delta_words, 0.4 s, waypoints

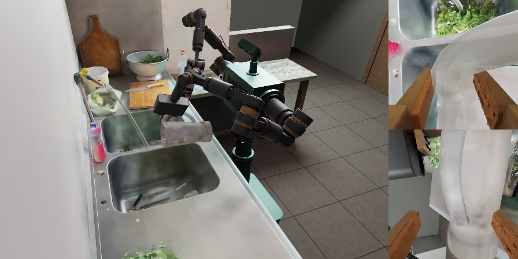R -45 712 1246, -5 44 -90, -26 86 43, 52. L -142 733 1165, -36 87 34, 92 28 26, 27. Camera 1271, 0 57 83, 100 0 0

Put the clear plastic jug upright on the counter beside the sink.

R left 1 down 7 near 19 tipaway 1 close 4 L left 2 up 3 tipaway 0 close 27
